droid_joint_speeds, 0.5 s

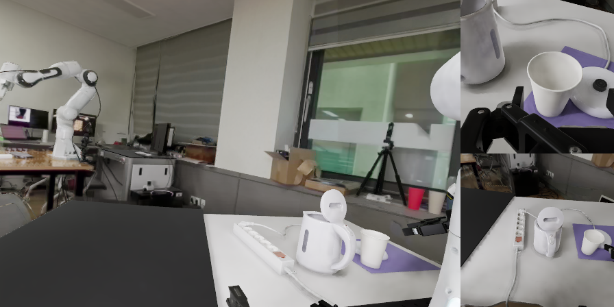R joints -115 63 52 -116 23 142 52, 410 -407 153, 76 44 -47, 50 -87 0, 88. Camera -154 377 364, 96 -29 -5, -28 -95 12

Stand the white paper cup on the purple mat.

done
